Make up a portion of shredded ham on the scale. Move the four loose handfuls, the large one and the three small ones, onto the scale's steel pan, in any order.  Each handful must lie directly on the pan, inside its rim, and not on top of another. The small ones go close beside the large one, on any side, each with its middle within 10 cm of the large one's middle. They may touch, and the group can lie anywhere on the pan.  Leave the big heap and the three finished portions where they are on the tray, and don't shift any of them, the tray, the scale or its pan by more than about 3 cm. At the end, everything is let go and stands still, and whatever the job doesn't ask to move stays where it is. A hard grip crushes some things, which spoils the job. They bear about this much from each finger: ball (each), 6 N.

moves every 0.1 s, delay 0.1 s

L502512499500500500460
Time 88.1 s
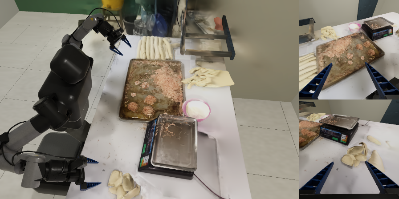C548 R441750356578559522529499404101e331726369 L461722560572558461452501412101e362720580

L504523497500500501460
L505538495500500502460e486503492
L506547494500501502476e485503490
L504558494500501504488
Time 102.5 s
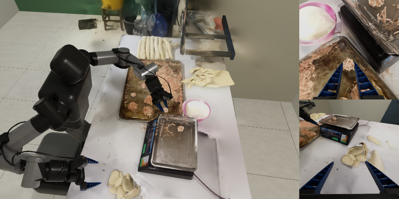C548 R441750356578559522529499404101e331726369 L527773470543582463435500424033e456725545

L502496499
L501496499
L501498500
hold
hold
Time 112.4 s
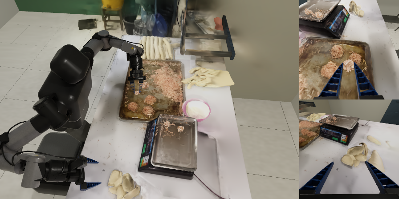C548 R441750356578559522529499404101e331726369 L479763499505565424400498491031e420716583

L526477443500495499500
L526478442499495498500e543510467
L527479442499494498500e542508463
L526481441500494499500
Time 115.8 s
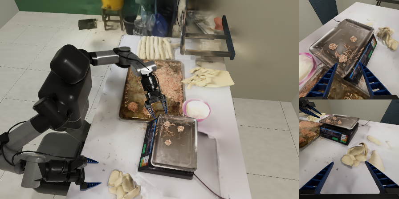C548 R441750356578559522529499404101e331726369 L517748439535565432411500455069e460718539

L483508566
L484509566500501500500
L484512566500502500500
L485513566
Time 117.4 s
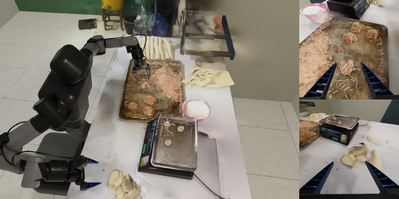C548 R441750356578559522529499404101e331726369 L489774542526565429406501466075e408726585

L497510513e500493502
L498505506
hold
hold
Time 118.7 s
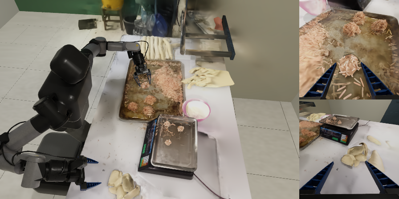C548 R441750356578559522529499404101e331726369 L492787541527565428406500465075e410729583

hold
hold
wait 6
L500500501500500500477
L500499501500500500477
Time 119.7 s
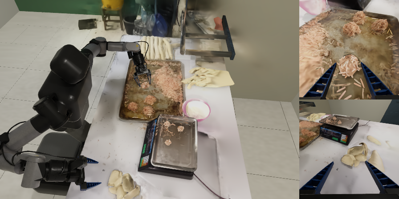C548 R441750356578559522529499404101e331726369 L492787541527564428406500465071e411729583

L500500501500500500487
hold
L500498500
L500496500
L500485500
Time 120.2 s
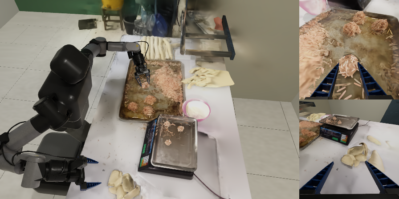C548 R441750356578559522529499404101e331726369 L492787541527564428406500465055e411729583

L500475500
L500469500
L500469500e500476505
L500476500e501479504
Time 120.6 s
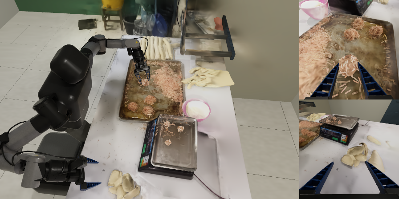C548 R441750356578559522529499404101e331726369 L492780541527565428406500465055e410725585

L500484500
L499492499
L500495499
hold
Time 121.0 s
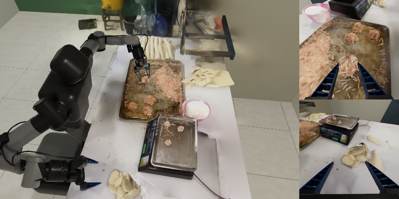C548 R441750356578559522529499404101e331726369 L492773541527565429406500465055e410719586

L500498499
L500498499
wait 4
L502489492
L505478485
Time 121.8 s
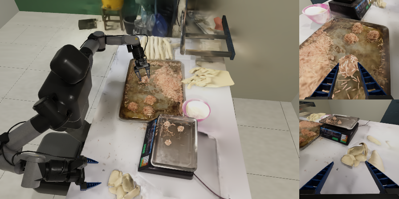C548 R441750356578559522529499404101e331726369 L492772541527564428406500465055e410719586

L510465472
L513459463500499499500
L515457454
L516459450500499499500
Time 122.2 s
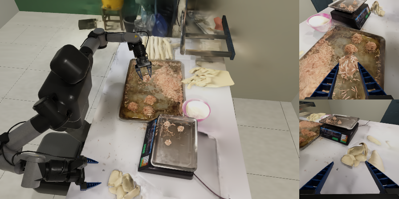C548 R441750356578559522529499404101e331726369 L496758528527564429407499464055e414712585

L517462446500499499500
L517465444501499499500
L518467441500499498500
L519469438
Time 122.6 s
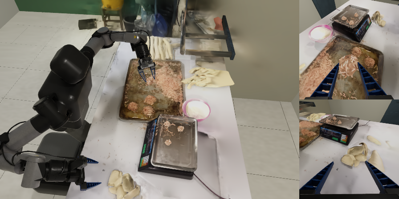C548 R441750356578559522529499404101e331726369 L502745510529565430408498460055e423709582

L519473437500500498500
L519475436500499499500
L519479435500499499500e544503458
L518483435500499499500e541502453
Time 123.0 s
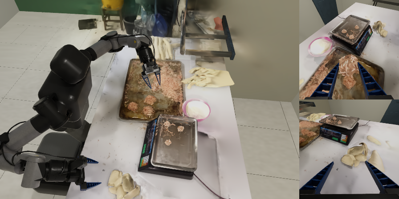C548 R441750356578559522529499404101e331726369 L511734483532565431410499457055e442709568

L518488434500499499500
L519492434500498499500
L518499434
L518503434500499499500
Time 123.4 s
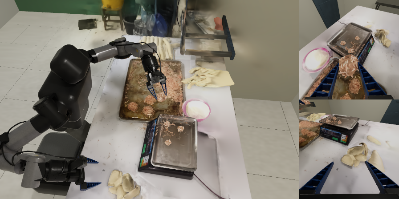C548 R441750356578559522529499404101e331726369 L519730457534565432411499454055e456709548

L518513436500498499500
L517520437500498499500
L515534445501498500500e506516446
L514543451500498500500e501521450
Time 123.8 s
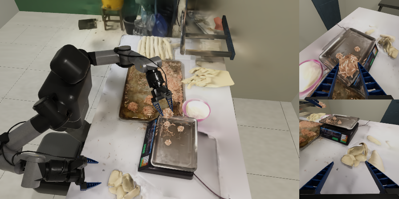C548 R441750356578559522529499404101e331726369 L527736431537564433412500452055e463710527

L509548465
L506550479
L504540490
L501531495
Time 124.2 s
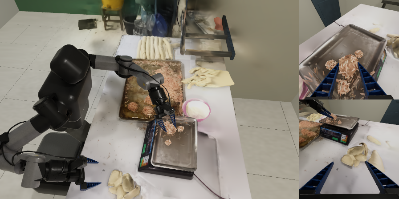C548 R441750356578559522529499404101e331726369 L531754419538564433413500451055e462718514

L501516498501499500515
L500509500501499500515
L500502499500500500509
hold
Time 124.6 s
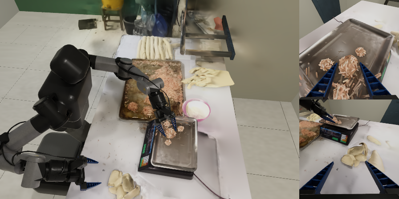C548 R441750356578559522529499404101e331726369 L531760418538564434414500450068e462721512

hold
hold
hold
L499489501
L499476502
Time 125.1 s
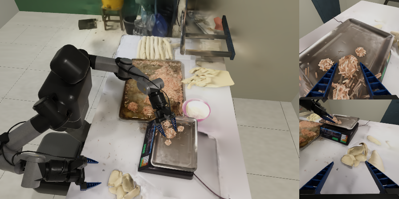C548 R441750356578559522529499404101e331726369 L531760418538565434414499450069e462721513

L496459507
L493451512
L490450520
L487454524
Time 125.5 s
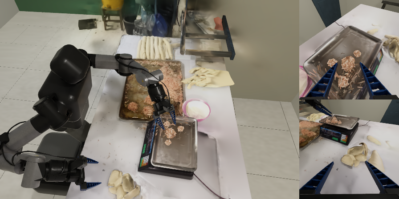C548 R441750356578559522529499404101e331726369 L528745422538565434414499450069e463714517

L488467524
L488477522
L493490513
L498498505e500505502
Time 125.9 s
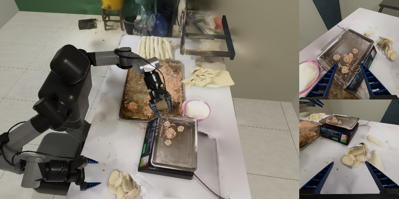C548 R441750356578559522529499404101e331726369 L524733430538564434413500450069e463710526

Le500506498
hold
hold
hold
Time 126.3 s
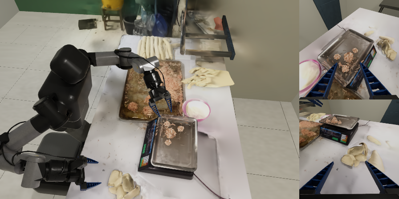C548 R441750356578559522529499404101e331726369 L523733431538564434414499450069e463711526

hold
hold
hold
hold
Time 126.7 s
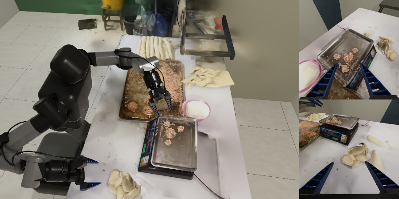C548 R441750356578559522529499404101e331726369 L523733431538564434413500450069e463711526

hold
hold
hold
hold
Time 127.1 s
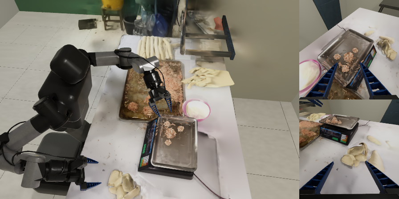C548 R441750356578559522529499404101e331726369 L523733431538564434414500450069e463711526

hold
hold
hold
hold
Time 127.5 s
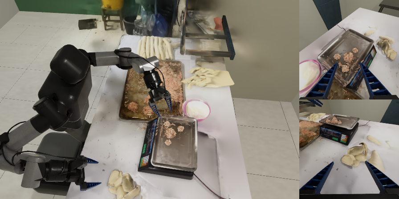C548 R441750356578559522529499404101e331726369 L523733431538564434414500450069e463711526

done
